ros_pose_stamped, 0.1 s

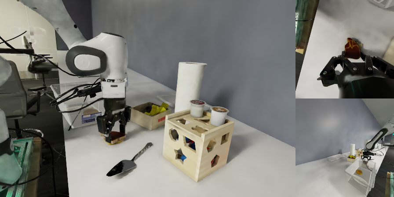R 370 -60 19, 1 1 -100, 87 49 1, 65. Camera 209 -628 359, 42 85 -31, 90 -43 5
pose: {position: {x: 0.3697, y: -0.0598, z: 0.0194}, orientation: {x: 0.505, y: 0.863, z: 0.005, w: 0.004}}
gripper: {position: 0.0654}

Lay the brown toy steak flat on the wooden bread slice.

pose: {position: {x: 0.3696, y: -0.0597, z: 0.0193}, orientation: {x: 0.505, y: 0.863, z: 0.006, w: 0.004}}
gripper: {position: 0.0321}
